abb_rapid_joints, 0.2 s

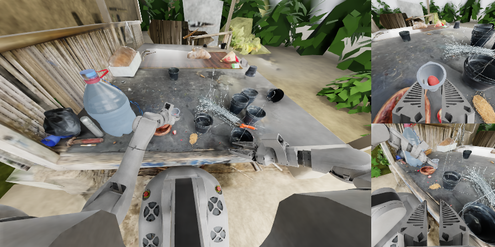R joints -130 -43 52 -137 35 -15 42, 289 -273 198, 52 57 -64, 74 -67 0, 41. L joints 48 5 18 -116 11 63 -19, 610 40 127, 71 -32 -62, -46 -89 -7, 56. Base. Head -5 50. Camera 46 19 699, 64 -7 -76, -7 -100 3
T_ROB_R: MoveAbsJ [-130.1,-43.1,52.1,-136.7,35.4,-15.3,41.5], vmax, fine, tool0;
T_ROB_R: g_MoveTo 40.9;
T_ROB_L: MoveAbsJ [48.3,4.9,17.5,-115.6,11.2,62.6,-18.6], vmax, fine, tool0;
T_ROB_L: g_MoveTo 56.2;
Set_base [0.0,0.0,0.0];
Set_head [-4.6,49.7];

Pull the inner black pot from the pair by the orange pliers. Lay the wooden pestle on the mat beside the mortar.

T_ROB_R: MoveAbsJ [-129.0,-39.0,54.4,-128.2,34.4,-9.1,49.8], vmax, fine, tool0;
T_ROB_R: g_MoveTo 42.1;
T_ROB_L: MoveAbsJ [41.5,2.4,16.5,-105.5,9.8,60.0,-18.7], vmax, fine, tool0;
T_ROB_L: g_MoveTo 55.0;
Set_head [-4.6,49.6];
